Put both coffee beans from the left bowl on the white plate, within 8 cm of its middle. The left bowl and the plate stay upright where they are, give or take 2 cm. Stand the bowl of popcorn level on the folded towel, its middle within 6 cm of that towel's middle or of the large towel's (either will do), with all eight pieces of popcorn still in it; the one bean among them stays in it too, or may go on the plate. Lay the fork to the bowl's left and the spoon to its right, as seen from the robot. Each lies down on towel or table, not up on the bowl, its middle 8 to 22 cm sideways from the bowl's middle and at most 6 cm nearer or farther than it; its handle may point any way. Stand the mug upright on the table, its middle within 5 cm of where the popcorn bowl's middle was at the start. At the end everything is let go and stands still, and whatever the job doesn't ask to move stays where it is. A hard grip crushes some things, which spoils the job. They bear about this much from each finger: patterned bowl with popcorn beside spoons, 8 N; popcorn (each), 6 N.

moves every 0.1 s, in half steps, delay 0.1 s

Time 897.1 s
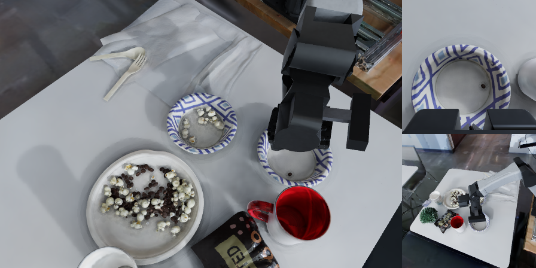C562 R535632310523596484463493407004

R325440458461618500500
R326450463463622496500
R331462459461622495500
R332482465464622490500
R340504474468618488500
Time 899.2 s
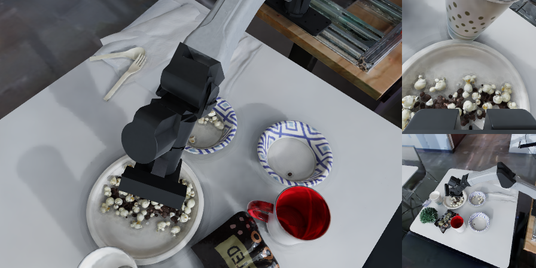C562 R474640292464579449407473524004

hold
hold
hold
R504500500
R504502500
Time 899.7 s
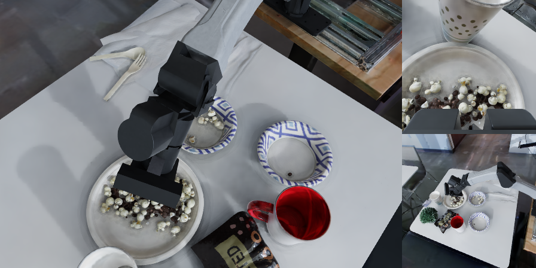C562 R472640291463578449407473525004

R503502502
R505502503
R505502503
R503500502
R503492499
R501492498
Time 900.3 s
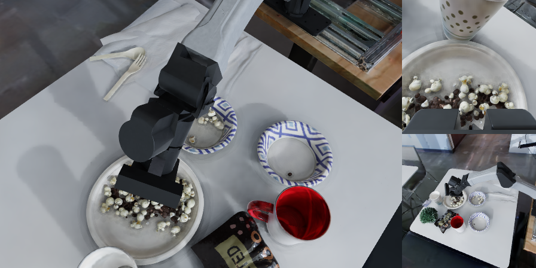C562 R473641292464578449407473525004

R501492498
R501492498
R501492498
R501492498
R501492498
R501492498500500500538
R501490498500500500538
R498486496499500502525
R495482492
R495464492493500503500
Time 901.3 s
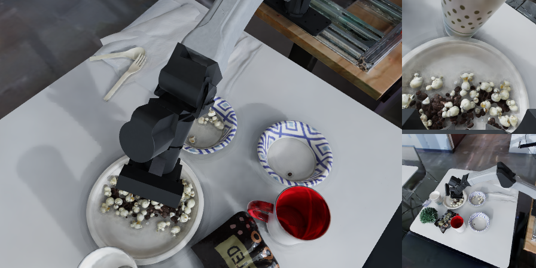C562 R473642293465579450407474524043

R492446490490502505500
R496414507486504496500
R501384526484508488500
R509382563480514467500
R510396592477522449500
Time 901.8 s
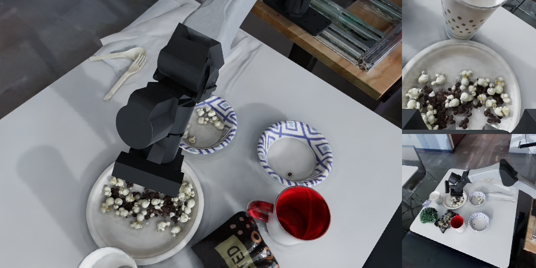C562 R475632296467580450406478527041

R519442623479526429500
R529484634479528418500
R545512634480526409500
R556514632479524406500
R557512616476522411500
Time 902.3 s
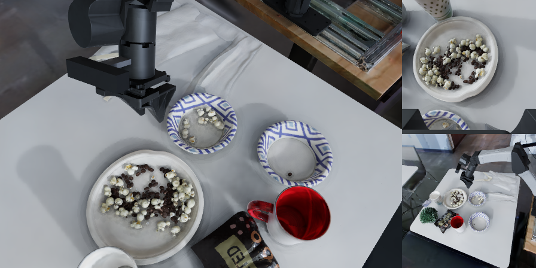C562 R477622325494584446415524547041

R551506603474522419500
R545520562476516439500
R539536528480510455500
R528524503485504475500
R521512492490500485500
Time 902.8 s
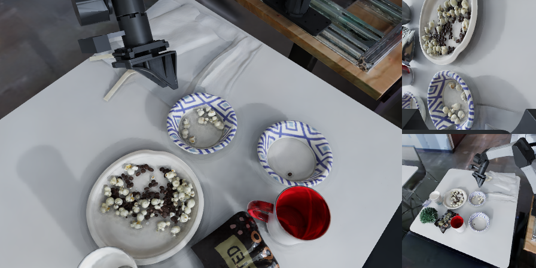C562 R484628344521575437441561554041

R511508493493500491500
R508510495497500493500
R507512497
R507512497
R505512499
